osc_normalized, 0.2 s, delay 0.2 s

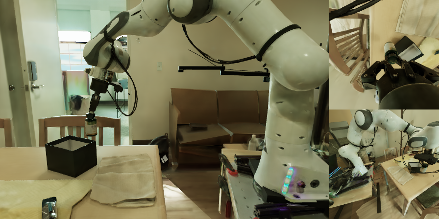R 724 -265 193, 29 13 -95, -41 91 0, 40. Camera 249 616 434, 15 -96 -22, -99 -16 2

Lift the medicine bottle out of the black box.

[-0.007, -0.015, -0.131, -0.002, 0.001, -0.039, 1.00]
